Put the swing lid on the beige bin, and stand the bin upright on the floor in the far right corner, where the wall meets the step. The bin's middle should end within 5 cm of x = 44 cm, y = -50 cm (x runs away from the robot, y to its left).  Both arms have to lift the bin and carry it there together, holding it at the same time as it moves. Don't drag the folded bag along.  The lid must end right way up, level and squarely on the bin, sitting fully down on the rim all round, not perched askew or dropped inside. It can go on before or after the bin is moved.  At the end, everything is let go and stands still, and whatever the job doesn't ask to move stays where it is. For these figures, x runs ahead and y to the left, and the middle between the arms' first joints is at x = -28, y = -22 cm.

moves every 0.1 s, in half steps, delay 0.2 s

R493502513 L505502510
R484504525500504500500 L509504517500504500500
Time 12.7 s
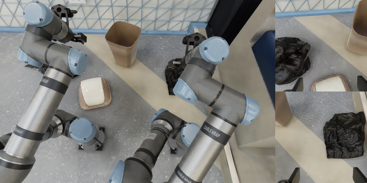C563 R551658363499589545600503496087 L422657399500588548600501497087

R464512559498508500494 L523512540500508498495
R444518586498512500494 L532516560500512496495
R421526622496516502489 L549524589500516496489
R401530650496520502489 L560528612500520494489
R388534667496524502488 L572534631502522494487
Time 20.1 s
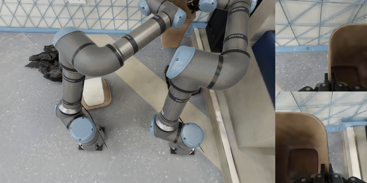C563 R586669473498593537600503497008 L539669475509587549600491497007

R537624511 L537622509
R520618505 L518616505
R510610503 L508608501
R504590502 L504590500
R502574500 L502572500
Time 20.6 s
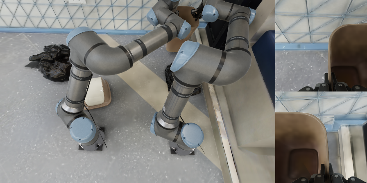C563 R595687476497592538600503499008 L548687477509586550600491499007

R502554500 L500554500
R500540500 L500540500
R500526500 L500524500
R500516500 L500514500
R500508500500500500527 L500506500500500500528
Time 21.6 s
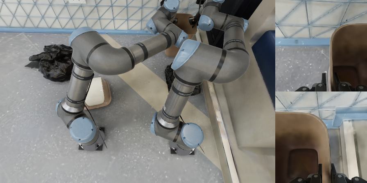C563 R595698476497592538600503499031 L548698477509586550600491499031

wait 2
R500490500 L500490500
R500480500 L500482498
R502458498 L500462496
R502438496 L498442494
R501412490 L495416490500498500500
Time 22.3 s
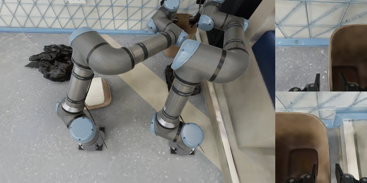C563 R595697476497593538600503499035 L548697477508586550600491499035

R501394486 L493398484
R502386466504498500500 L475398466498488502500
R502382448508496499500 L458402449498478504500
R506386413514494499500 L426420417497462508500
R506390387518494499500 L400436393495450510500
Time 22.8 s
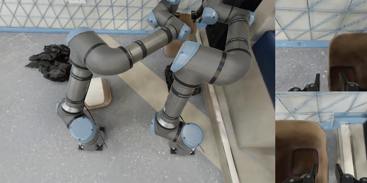C563 R596683474497592538600503499035 L547684474506587549600492501035

R508398361522492498500 L376458369493440511500
R509402345524492498500 L359478354491432511500
R508404337526492498500 L350496344493430509500
R508406331528490498500 L346512339492430507500
R507414341526492496500 L344524337494430502500
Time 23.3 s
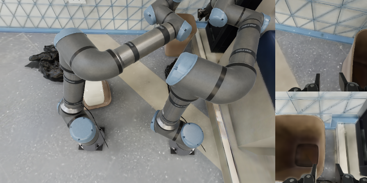C563 R597667455496588547600503503035 L530677457488588545595498530035

R507420351524492496500 L344534335494430500500
R503438379520494497500 L344540335496432498500
R503452406516494499500 L344542335496432496500
R501468438510496499500 L344546335496432496500
R499482462506498500500 L344550337496432496500
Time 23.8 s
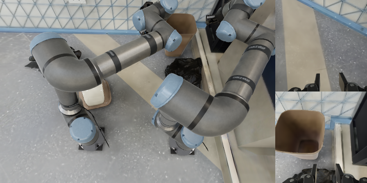C563 R599656435496582557600501507035 L509681435474589536581500559035

R499490480 L346556337496432496500
R499496490 L348562339496434494500
R498498496 L350572340496434494500
L352578342498434494500
L354584342498436494500
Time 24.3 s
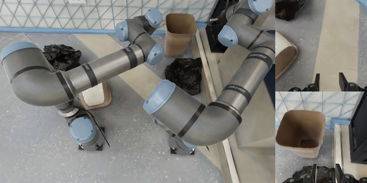C563 R599652429495580560600500508035 L486688410465591523555500583035

L356588344498436494500
L356590344498436494500
L356592346498436494500
L361592350500438494500
L363592354500440494500
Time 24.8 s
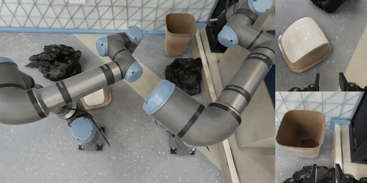C563 R599652429495580560600500508035 L463701385463592508522500598035

L372594361500444496500
L378596368500446496500
L393590383502452496500
L404584397502458496500
L426568419502466498500
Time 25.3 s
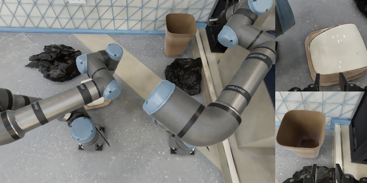C563 R598652429495580560600500508035 L445714366464593498495500600035

L443554438502474498500
L463536461500484498500
L476522476500490498500
L487512487
L493506492
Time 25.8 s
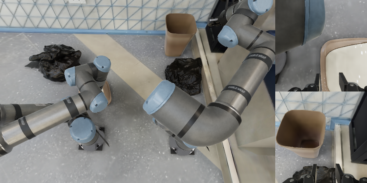C563 R598652429495580560600500508035 L434723354466594493478499598035

L496504496
L498504498
hold
hold
hold
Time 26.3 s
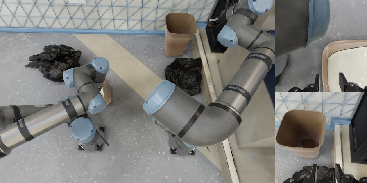C563 R598652429495580560600500508035 L433724353467594492476500597035

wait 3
L500508500
L500516500
L500540498
L502562496
L502584496
L502602496
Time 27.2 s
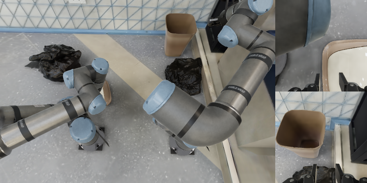C563 R599652429495580560600500508035 L433726353467594492476499597035

L502608496
L500610496
L500602496
L498594496
L498578498
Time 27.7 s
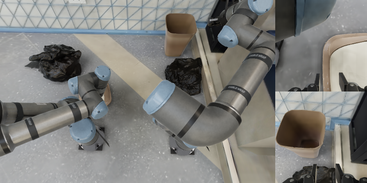C563 R599652429495580560600500508035 L433741353467594492476499597035

L498566498
L498550498
L500538498
L500524500
L500514500
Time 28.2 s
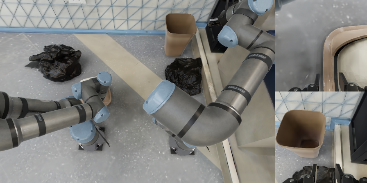C563 R599652429495580560600500508035 L433753352467594492476499597035

L500506500500500502465
L500502500500500502465
L500500500500500502465
hold
L498500500500500500478
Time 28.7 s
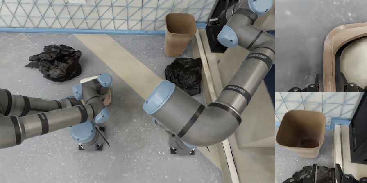C563 R599652429495580560600500508035 L433754352467594492476499597029

L498500500500500500481
L500500500500500500481
L500492500500500500481
L500486500
L500468500
L502450502
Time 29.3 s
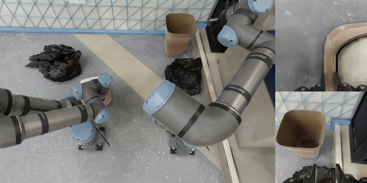C563 R599652429495580560600500508035 L433754352466594492476499597018

L504420502
L504394504
L511370507500502498490
L517354513500504498490
L532346528500512500490
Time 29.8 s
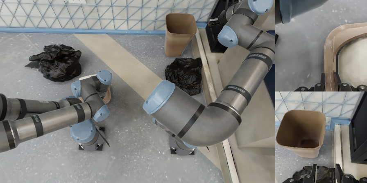C563 R599652429495580560600500508035 L433746352466594492476499597018

L547344541500518500490
L567348561500528500490
L584354576500536500490
L597358589500540500490
L605362597500544500490
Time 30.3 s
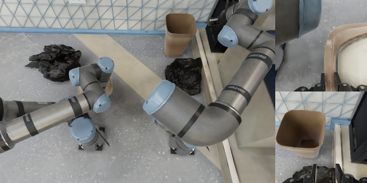C563 R599652429495580560600500508035 L439724357466594495483499599018

L610366602500546500490
L612370608500548500490
L617380614500550498490
L619388620500550498490
L623402625500552498490
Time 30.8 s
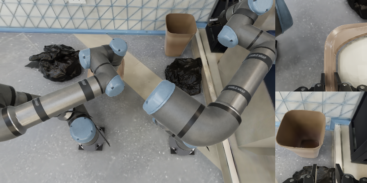C563 R599652429495580560600500508035 L454703372465594502506500600018

L628412631500554500490
L632420637500556500490
L635426643500556500490
L637430646500556500490
L637432650502558498490
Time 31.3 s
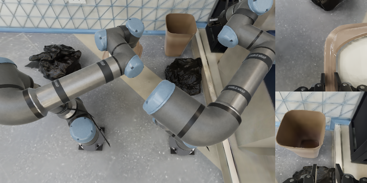C563 R599652429495580560600500508035 L473689390467594511533500595018

L638440656502562498490
L636448661502566498490
L637462671500572500490
L637474677500578500490
L640484686500584500490
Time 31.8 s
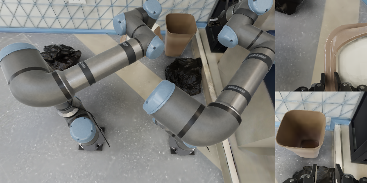C563 R599652429495580560600500508035 L494679413473594521560500580018

L642490692500588500490
L649494696502590500490
L653498699502590500490
L650504690502584500490
L647510680502578498490
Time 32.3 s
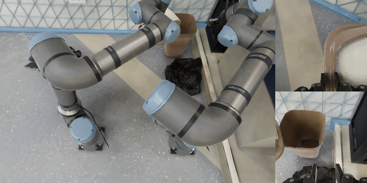C563 R599652429495580560600500508035 L515677440484594530588500547018

L636518657500564498490
L626526639500552498490
L609528614500540500490
L593530596500532500490
L571526573500522500490
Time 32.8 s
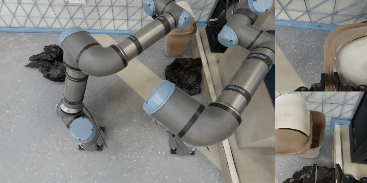C563 R599652429495580560600500508035 L538680467497594534600500509018

L554522554500516500490
L535514536500510500490
L520508521500506500490
L509502511
L504500506
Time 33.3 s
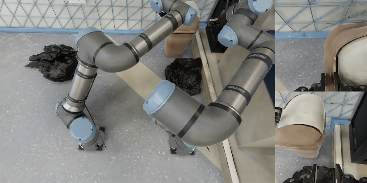C563 R599652429495580560600500508035 L548683476501594534600500499019

L500498504
hold
hold
hold
hold
